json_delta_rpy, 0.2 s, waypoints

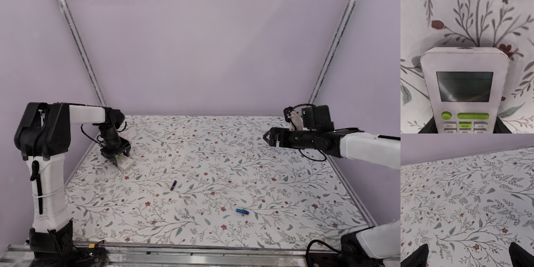R 377 -270 165, 72 35 -60, 21 -93 -29, 91. L 396 382 13, -1 0 -100, 86 -51 -1, 55. Camera -175 -5 653, 76 3 -65, 3 -100 -2

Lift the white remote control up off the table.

{"right": {"position": {"x": 0.1, "y": 0.0, "z": 0.1}}, "left": {"position": {"x": -1.4, "y": -4.8, "z": 38.9}, "rotation": {"roll": 0.7, "pitch": -0.8, "yaw": -2.4}, "grip": 0.33}}
